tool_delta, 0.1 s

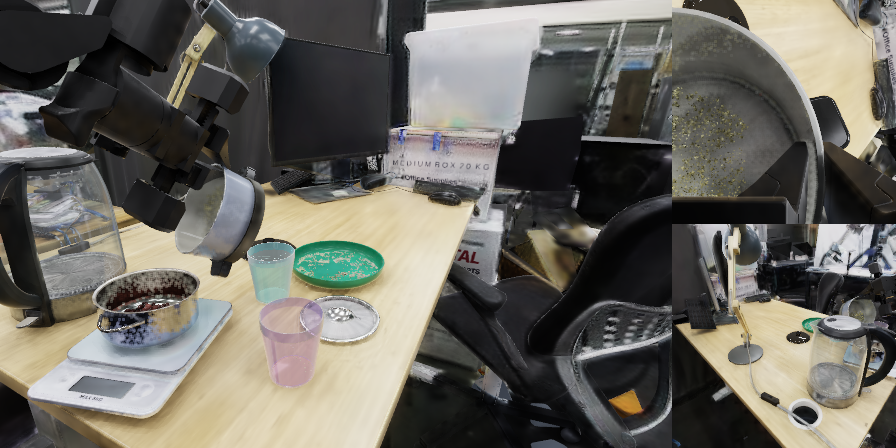R -147 90 462, 24 48 85, 43 -83 35, 4. Camera 316, 1 33 94, 100 -3 0

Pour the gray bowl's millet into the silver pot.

R502501499499500497496
